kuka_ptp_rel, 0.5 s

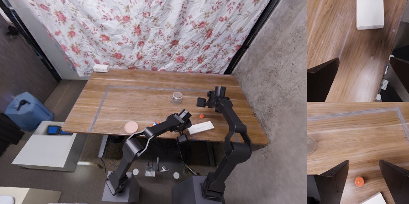R joints -8 110 89 -30 0 0, 509 -317 139, 62 -8 -78, -13 -99 0, 49. L joints -47 120 89 -33 1 26, 339 -117 56, 30 -34 -89, -93 -32 -19, 83. Camera -61 68 856, 62 1 -79, 4 -100 3

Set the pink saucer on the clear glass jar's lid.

R: GRIP(50.3)
L: PTP_REL {A1 12.76, A2 -23.67, A3 -30.52, A4 7.90, A5 0.12, A6 26.39}
L: GRIP(15.9)
